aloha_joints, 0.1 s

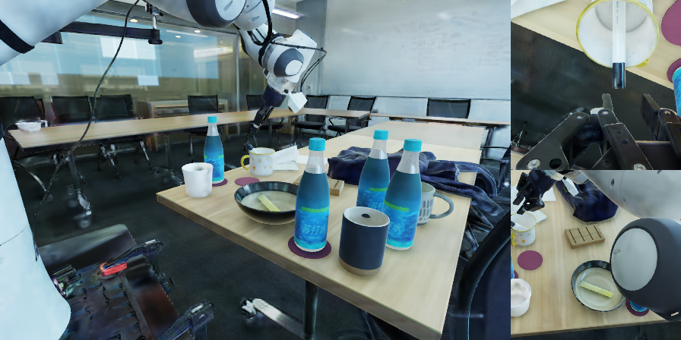R joints 4 56 26 -62 14 117 -112, 703 378 181, -12 53 -84, -85 -50 -19, 35. Camera 91 -380 325, 60 74 -30, 78 -62 0
[0.076, 0.969, 0.445, -1.082, 0.238, 2.041, -1.952, 0.39]

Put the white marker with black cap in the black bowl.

[0.099, 0.940, 0.418, -1.140, 0.225, 2.106, -1.903, 0.39]
